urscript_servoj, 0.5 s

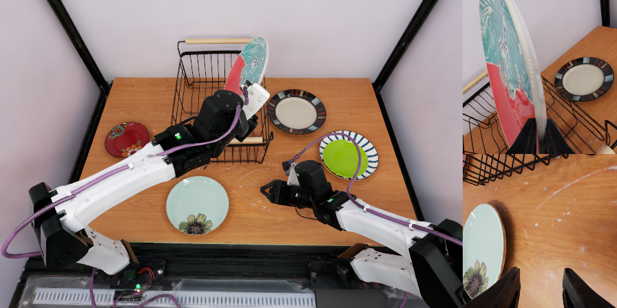R joints 33 68 22 3 -18 41, 227 -94 71, 41 64 -65, 15 -75 -65, 31. L joints -53 87 82 -18 -27 14, 337 -19 340, 86 -39 -34, -50 -77 -40, 5. Camera -121 2 851, 52 2 -85, 2 -100 -1
servoj([0.5761, 1.1923, 0.3800, 0.0607, -0.3190, 0.7241]) # right
rq_move(165) # right
servoj([-0.9234, 1.5132, 1.4358, -0.3104, -0.4657, 0.2516]) # left
rq_move(240) # left

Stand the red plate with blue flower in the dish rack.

servoj([0.6482, 1.3223, 0.4889, 0.0601, -0.5164, 0.8929]) # right
rq_move(166) # right
servoj([-0.7304, 1.7705, 1.6623, -0.3649, -0.1753, 0.0059]) # left
rq_move(255) # left
